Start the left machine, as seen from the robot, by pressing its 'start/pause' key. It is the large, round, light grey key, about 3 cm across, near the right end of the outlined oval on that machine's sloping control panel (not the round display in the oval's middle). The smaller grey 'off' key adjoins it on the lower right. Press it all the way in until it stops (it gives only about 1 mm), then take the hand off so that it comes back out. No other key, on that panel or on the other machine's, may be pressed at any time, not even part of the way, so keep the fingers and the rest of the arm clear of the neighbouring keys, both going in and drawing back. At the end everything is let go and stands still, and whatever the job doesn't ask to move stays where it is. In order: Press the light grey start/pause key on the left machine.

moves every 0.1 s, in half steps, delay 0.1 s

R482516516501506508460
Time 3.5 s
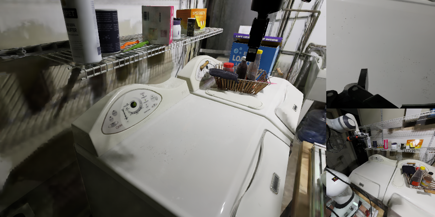C530 R562533383507599510456512411087e671464338

R461534534502512518460
R462536536502514518460
R458546545500516520460
R453548549501520524460
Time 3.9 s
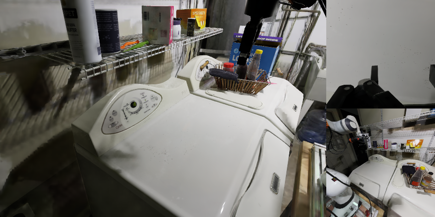C530 R558536386502599511453511413065e671464338

R443552554501522528460
R458540539500518522460
R456542539498518522465
R450544543499518526475
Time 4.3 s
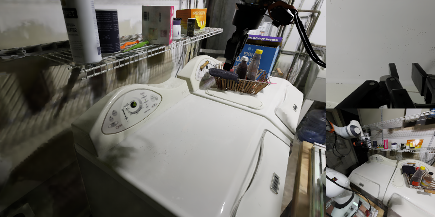C530 R551544394491599513444506417020e667463340

R443548550499522530485
R458540541500518522495
R456544543500516520500
R450544545500516522500
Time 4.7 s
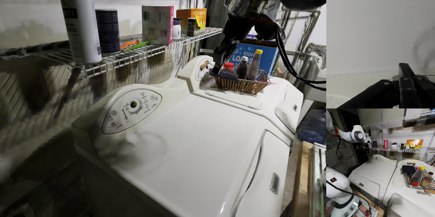C530 R543550400480597516437499422000e663462342

R443548552501518524500
R456540543498514518500
R454544545498514516500
R449544548500514518500
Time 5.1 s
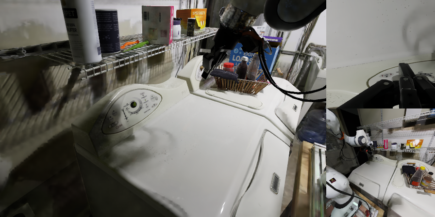C530 R537556406472594518433494426000e658461345

R441548554500516520500
R454540543499512514500
R450544545499512514500
R445544550501512514500
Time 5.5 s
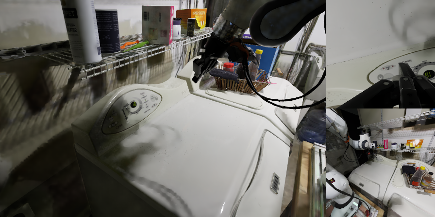C530 R530564413465591520429487431000e649461352

R434546557504512516500
R445536548503508512500
R441540550501508510500
R435542553501508510500
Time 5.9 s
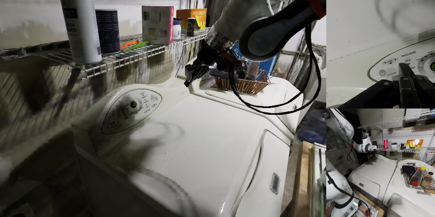C530 R523570419460589523426483434000e641462359

R430546560501508512500
R441538548501506510500
R443538548499506508500
R447532548501506506500
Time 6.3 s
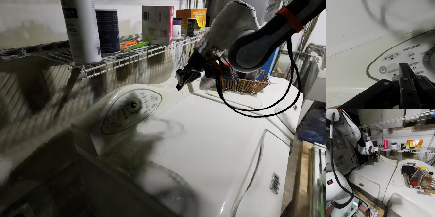C530 R516577425456587524425480437000e632465367

R449528548501504506500
R454524543503504506500
R461520534
R465516528
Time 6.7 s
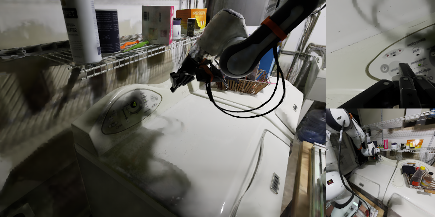C530 R511582430455586525424478438000e626468373

R468512523
R472508521
R474506521
R476506521
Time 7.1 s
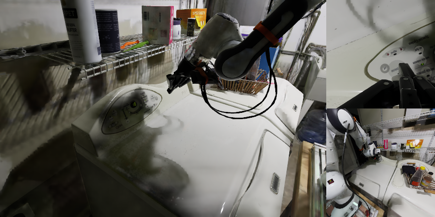C530 R508584432455586525424478439000e623470376

R476506521
R478506520
R482504516
R485500514
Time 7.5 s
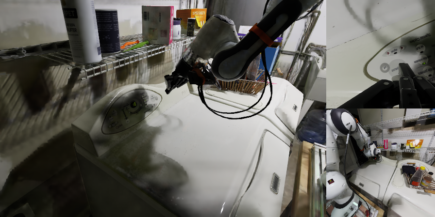C530 R506586434455586525424478439000e621472377

R489498511
R491496509
R491496509
R491496509
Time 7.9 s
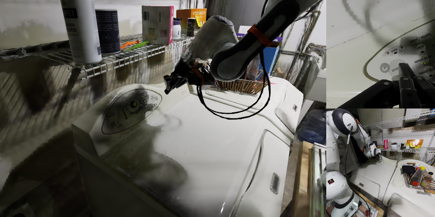C530 R506586434455586525424478439000e620472378

R493496507
R494498505
R496500502
hold
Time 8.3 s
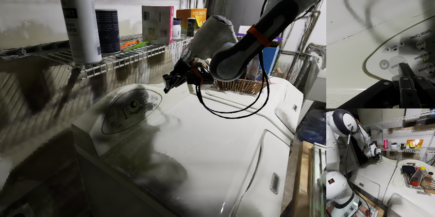C530 R505585435454585526424478439000e620473378

hold
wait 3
R487524509
R474548521
R472550521
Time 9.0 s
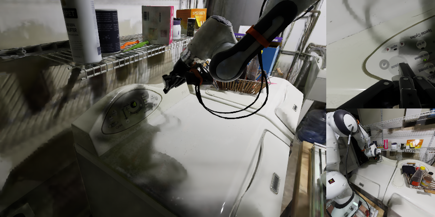C530 R504586435454585526424478439000e620473378

R464560524
R462556524
R464550524
R468540521
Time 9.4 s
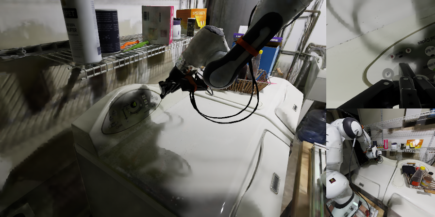C530 R501595439455585526424478439000e613478382

R470530519
R472520519
R477510514
R481506514
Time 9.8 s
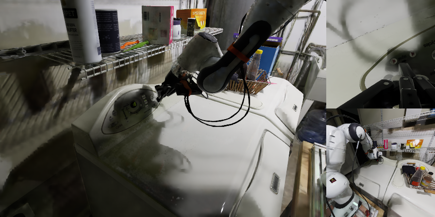C530 R497600441454585526424478439000e608483385

R485506512
R487506509
R489506509
R491506507
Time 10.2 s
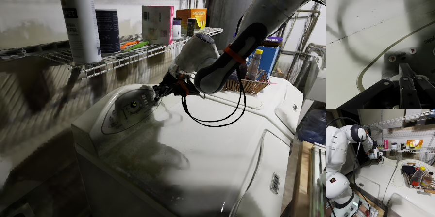C530 R495600442454585526424478439000e607484386

R491506507
R493506507
R491506507
R493506507
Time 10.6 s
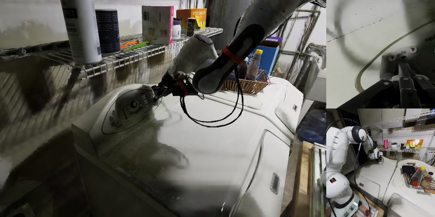C530 R493601443454585526424477439000e606485386

R494504505
R494504505
R494504505
R494504505
R494504505
R494504505
R494504505
R494504505
R494504505
R494504505
R494504505
R494504505
R510494495
R526484483
R549468467
R569452453
R588430439500500500540
R604416433500502500540
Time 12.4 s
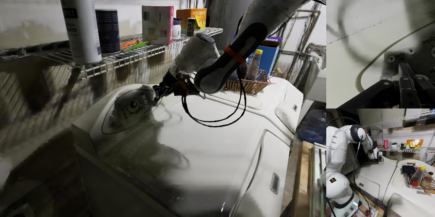C530 R496599441454585526425478438001e608483385

R604414435498502500540
R600420439498502498540
R579444451498502498540
R563468465498502498540
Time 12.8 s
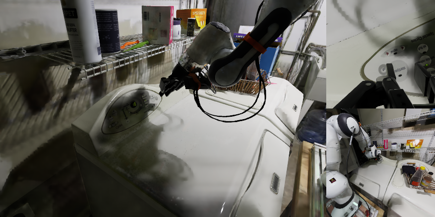C530 R504588435453584526425477438035e617474379

R550488475498502496540
R538496480496502496538
R533498485496502496528
R531496485498502498519
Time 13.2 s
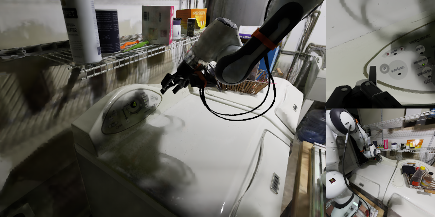C530 R507586433453584526425477438073e621471376

R527494487500500498509
R521492490
R512492495
R506496499
